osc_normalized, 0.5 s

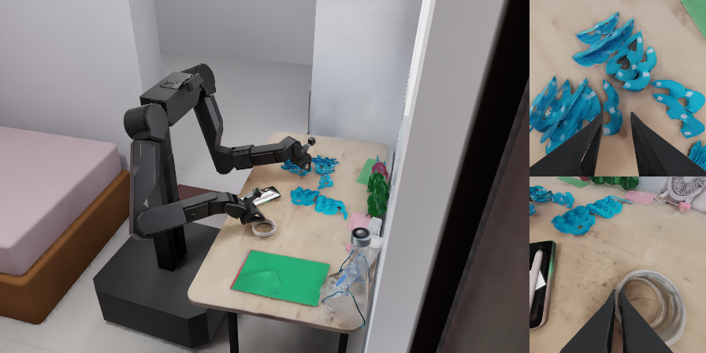R 412 -119 36, 66 45 -60, 56 -83 0, 7. L 475 289 37, 29 41 -86, 84 -54 3, 39. Camera 909 -1467 1216, -28 78 -56, 94 34 0

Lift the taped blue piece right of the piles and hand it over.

[0.004, 0.001, -0.019, 0.000, 0.000, 0.000, 0.95, 0.012, -0.007, -0.077, -0.002, -0.008, -0.001, 0.23]
